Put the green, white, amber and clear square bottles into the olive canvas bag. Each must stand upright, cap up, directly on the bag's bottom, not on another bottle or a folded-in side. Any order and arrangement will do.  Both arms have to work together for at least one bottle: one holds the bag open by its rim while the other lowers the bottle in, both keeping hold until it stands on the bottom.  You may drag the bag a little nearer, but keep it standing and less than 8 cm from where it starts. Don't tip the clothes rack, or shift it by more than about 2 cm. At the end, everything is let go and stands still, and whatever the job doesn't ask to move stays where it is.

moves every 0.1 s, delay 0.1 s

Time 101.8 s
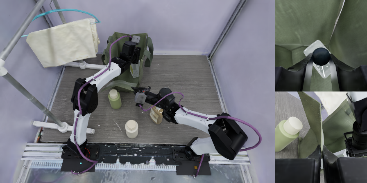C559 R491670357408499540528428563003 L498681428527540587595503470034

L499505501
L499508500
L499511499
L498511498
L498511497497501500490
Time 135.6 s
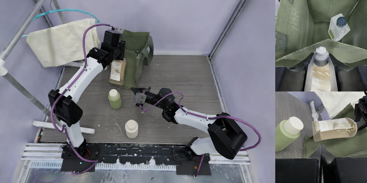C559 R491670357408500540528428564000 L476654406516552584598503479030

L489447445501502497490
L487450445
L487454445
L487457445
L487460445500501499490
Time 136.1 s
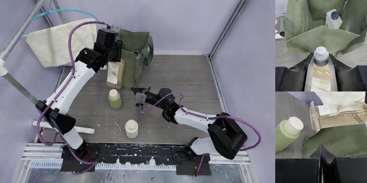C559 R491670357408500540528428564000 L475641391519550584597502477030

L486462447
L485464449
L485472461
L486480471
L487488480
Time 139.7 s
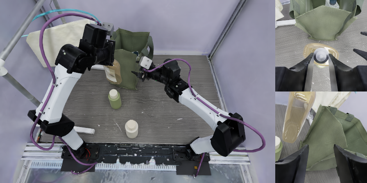C559 R495644377412506548541459581051 L470629374518558579597502476030

R496508517469501498500 L497503495497500500500
R496500518474501499500 L498503497
R496495523475502501500 L498502498
R495499522474501501500 L499501498
R492498523475501501500 L499501498
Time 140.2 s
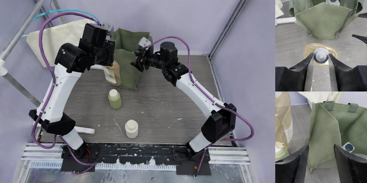C559 R494640386413517547544481588051 L469629373518559578597502476030

R490505528476501500500 L498501498
R490513525477501499500 L499501498
R490515524479500499500
R491516520482500499500
R495514510485500499500
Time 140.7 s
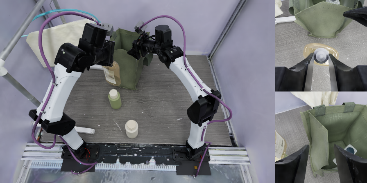C559 R490639401414524546547499588051 L469630373518560578597501476030

R496512505488499500500
R496510503491499500500
R496507505493499500500
R496509506494499500500
R496510505494499500500 L499498499
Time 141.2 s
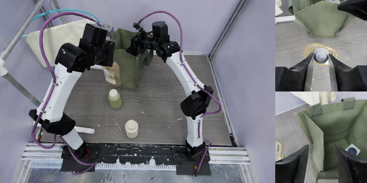C559 R488641405415527544547506588051 L469631373518561577597502476030

R496510504494499500500 L499497499
R496508504494499500500 L499497499
R496506504495499500500 L499497499
R498506501495499500500 L499497499
R499506499495500499500 L500498499
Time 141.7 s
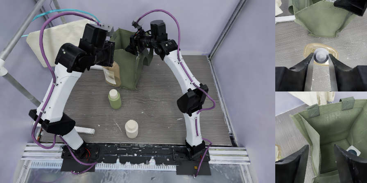C559 R487643408414528544547508588051 L469630373518560578597502476030

R500506497496499499500
R499504497497499500500
R499505497497499500500
R499505497497499500500
R499505497497499500500
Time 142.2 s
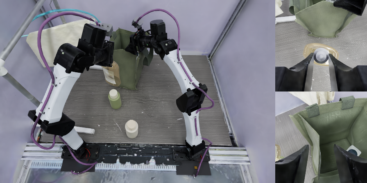C559 R487643408414529543547509588051 L469630372518560578597501476030

R500505497
R500504498
R500504499
R500504500
R500503500
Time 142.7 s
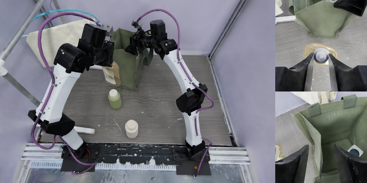C559 R486644408414529542547511588051 L469630372518560578597501476030

R500503500
R500503500
hold
hold
R500496501
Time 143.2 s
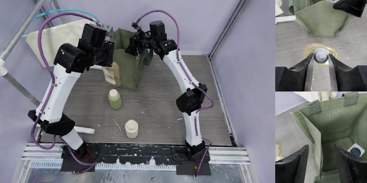C559 R486645407414530542547512588051 L469630372518560578597501476030

R500496500
R500496500
R500496501
R500496501
R500496500
R500496500
R500496500
R500496500
R500496500
R498503501502500498493 L500500501500500500490
R495509501503500496493
R493516502504500494494 L494491491502502499490
R491522503505500492500 L489482482504503499490
R490527503505500491500 L483473473507505498490
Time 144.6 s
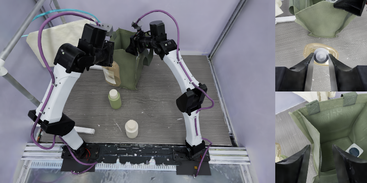C559 R487645408415531543548509587044 L469630372518560578597501476030

R487532502504500490500 L478464465510506497490
R488532501502500491500 L479468467509506498490
R491525502502500493500 L482471470508506498490
R494521502501500495500 L486479477506506500490
R495519502500500496500 L490487482503506501490
